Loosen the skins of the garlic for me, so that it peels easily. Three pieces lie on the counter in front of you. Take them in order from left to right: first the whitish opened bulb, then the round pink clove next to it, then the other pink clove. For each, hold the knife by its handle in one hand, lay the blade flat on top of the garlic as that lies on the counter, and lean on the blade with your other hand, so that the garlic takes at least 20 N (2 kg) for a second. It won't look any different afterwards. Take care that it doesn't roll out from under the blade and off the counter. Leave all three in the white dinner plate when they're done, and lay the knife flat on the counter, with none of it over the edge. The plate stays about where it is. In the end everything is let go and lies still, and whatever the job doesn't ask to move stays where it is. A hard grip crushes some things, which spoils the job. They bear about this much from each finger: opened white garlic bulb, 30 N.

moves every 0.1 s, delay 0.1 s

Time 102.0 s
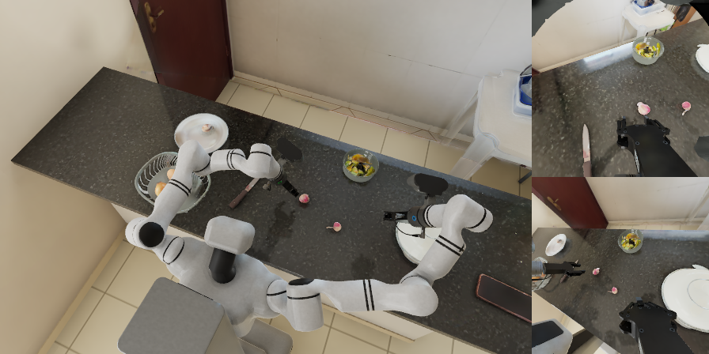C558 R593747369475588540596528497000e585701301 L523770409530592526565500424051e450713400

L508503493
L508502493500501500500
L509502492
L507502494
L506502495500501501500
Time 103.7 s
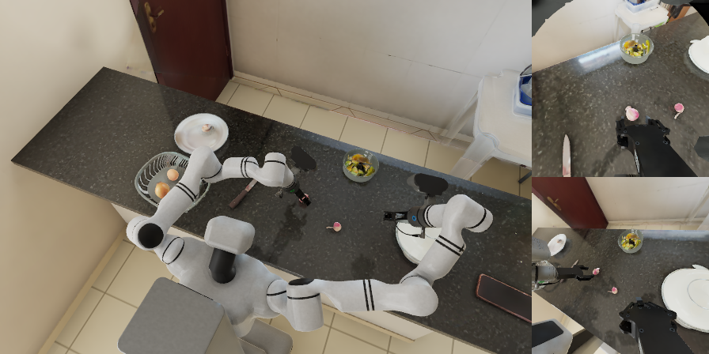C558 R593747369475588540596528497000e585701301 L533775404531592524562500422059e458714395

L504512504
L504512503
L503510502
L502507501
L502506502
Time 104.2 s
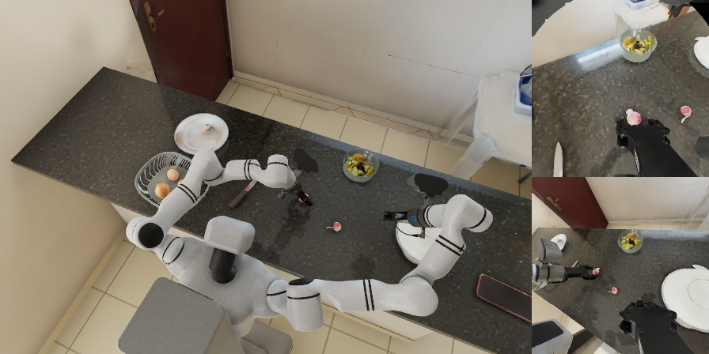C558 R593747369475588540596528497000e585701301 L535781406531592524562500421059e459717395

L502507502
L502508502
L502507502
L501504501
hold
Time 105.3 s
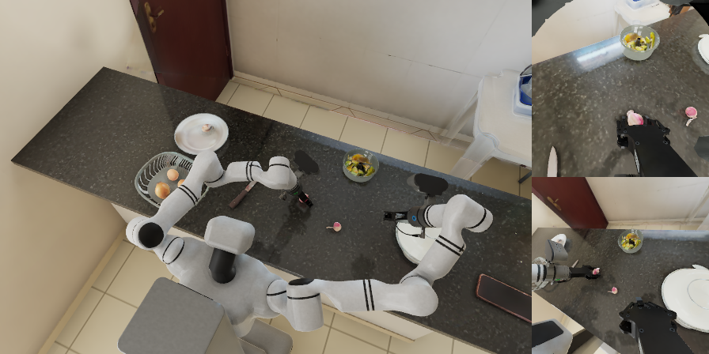C558 R593747369475588540596528497000e585701301 L536784407531592524562499422053e459719394

L500499500501500500487
L500499500500500500487
L500500500500500500487
L500500500500500500487
L500500500500500500487
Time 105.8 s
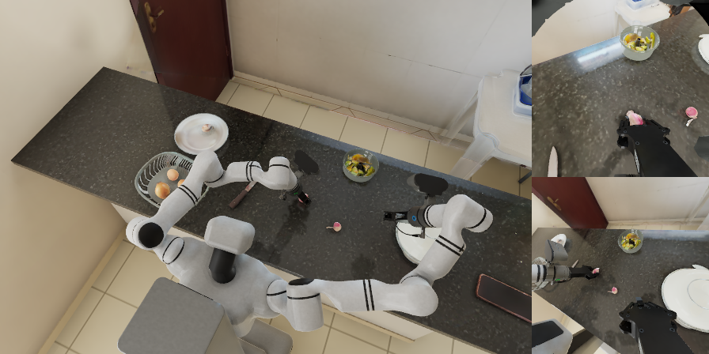C558 R593747369475588540596528497000e585701301 L536784407531592524562500422034e459719394

L500500500500500500494
L500500500500500500494
L499492499500500500494
L497485498500500500504
L496474497
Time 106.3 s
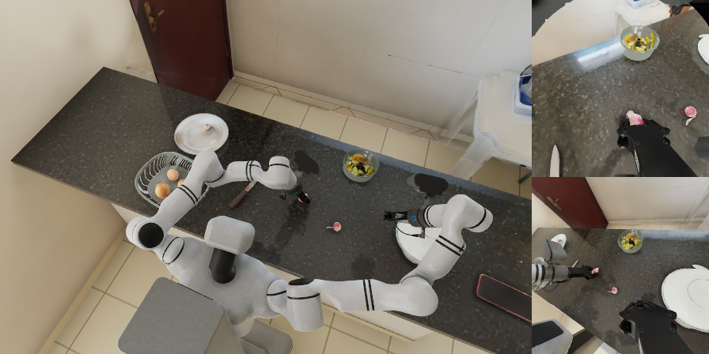C558 R593747369475588540596528497000e585701301 L536782407530592524562500422034e459718394

L494467496
L487467502500499500500
L480472509500498500500
L474483517501495500500
L471492520501494499500
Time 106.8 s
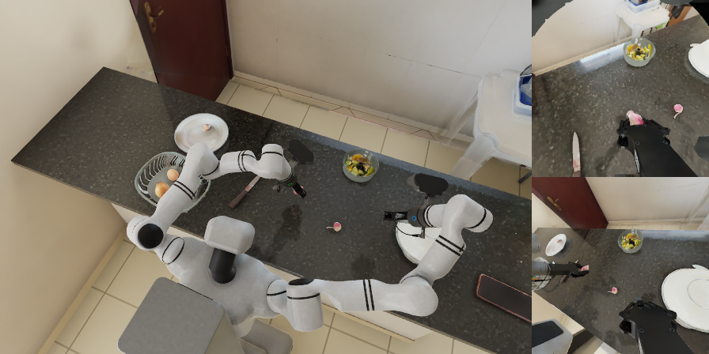C558 R593747369475588540596528497000e585701301 L529768407530592525564500423034e456711396

L469498521500495500500
L469499523499495500500
L470499523500494500500
L470500523500494500500
L470500521500495500500
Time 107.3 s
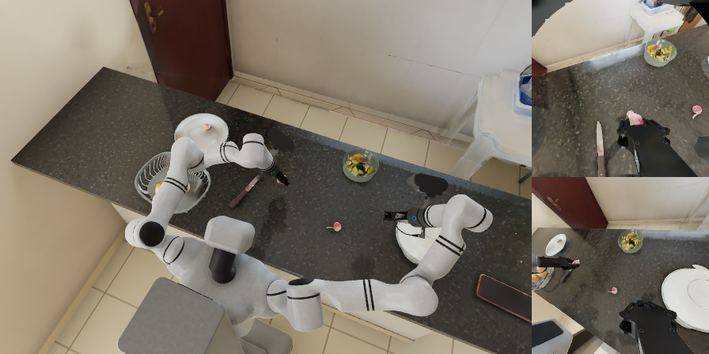C558 R593747369475588540596528497000e585701301 L514767418527592528571500429034e444712403

L469500522500494500500
L469500522500494500500
L469500522500495500500
L469500522500495500500
L469500522500494500500
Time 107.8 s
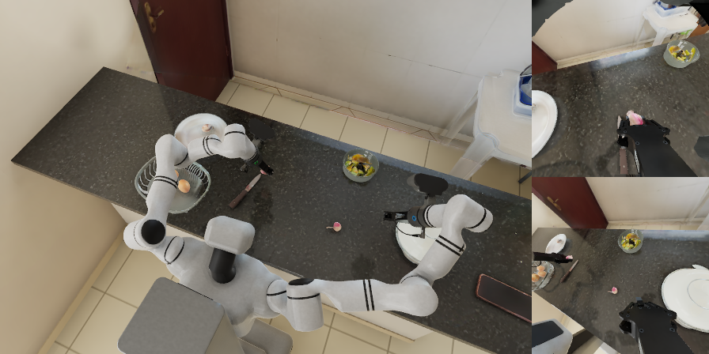C558 R593747369475588540596528497000e585701301 L499767429525592530577500436034e431713407

L469500522500494500500
L469500522500495500500
L469500522500494500500
L469500522500494499500
L469500522500495499500
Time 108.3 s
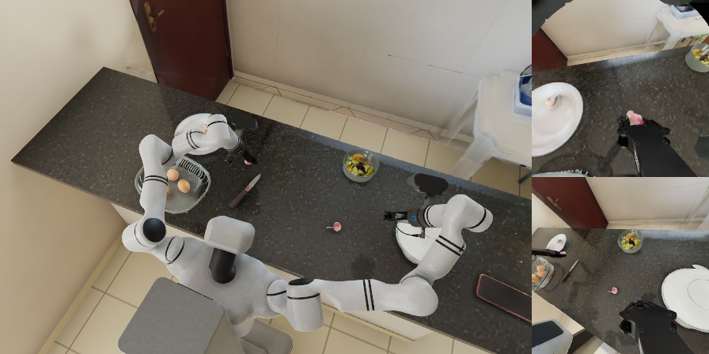C558 R593747369475588540596528497000e585701301 L484767440522592533582501443034e419714408

L468501522499494500500
L469500522499494500500
L470500521500494500500
L469500521500494500500
L469500522500494500500
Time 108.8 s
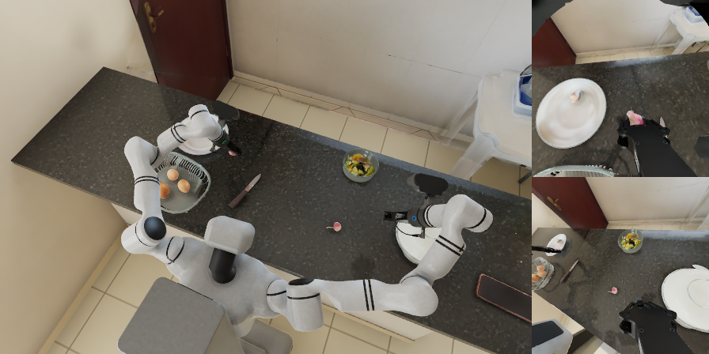C558 R593747369475588540596528497000e585701301 L469767450519592534587501450034e409715407

L469500522500494499500e486504497
L469500522500494499500e487504497
L468502521499493500500
L469501521500494500500
L470499522500494500500
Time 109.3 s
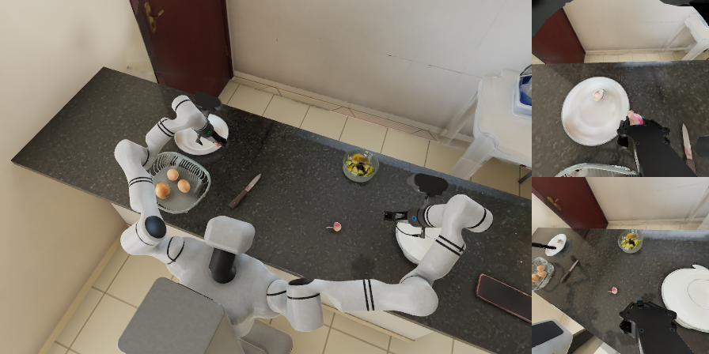C558 R593747369475588540596528497000e585701301 L454767461516592535591500458034e402715406

L469500522500494500500
L469500522500494500500
L469500521500494499500
L469500522500494499500
L469500522500493500500
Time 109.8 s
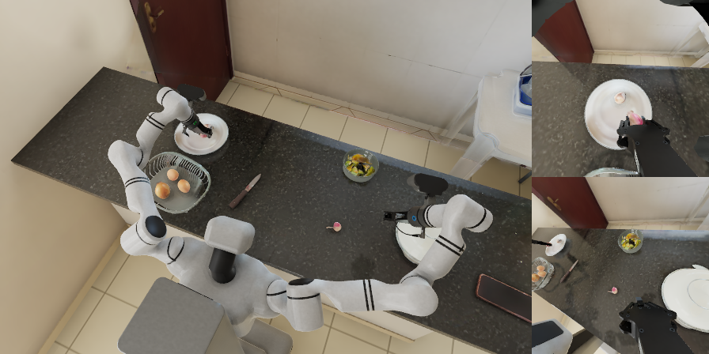C558 R593747369475588540596528497000e585701301 L438767472513592537594500466034e399714404

L474509520500494500500
L482516517500496500500
L489516510
L497516505
L501517504
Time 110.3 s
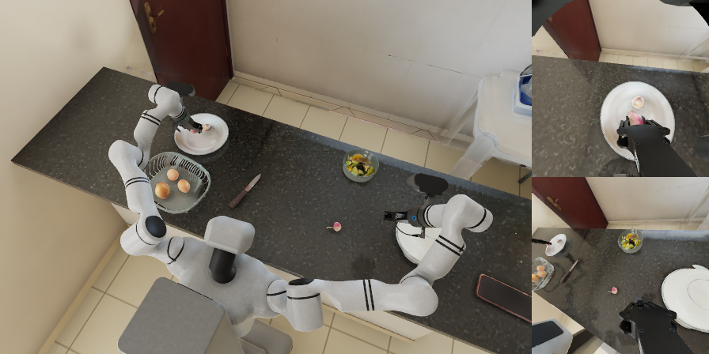C558 R593747369475588540596528497000e585701301 L429772480510592538596500473034e399714404

L500518503
L500515502
L499511502
L500509501
L500509502
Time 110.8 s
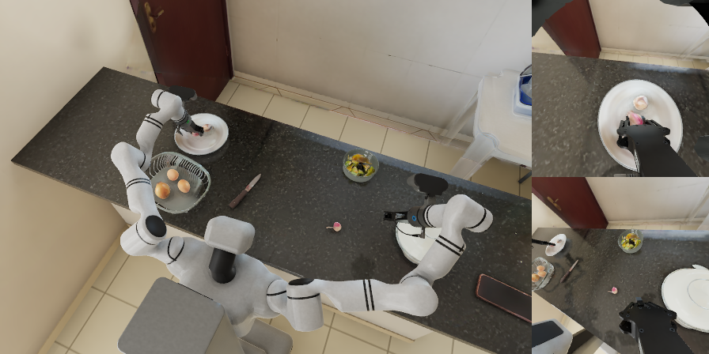C558 R593747369475588540596528497000e585701301 L429778482510592538596500473034e399718405

L500509501
L500509501
L499509501
L500506501
L499503500
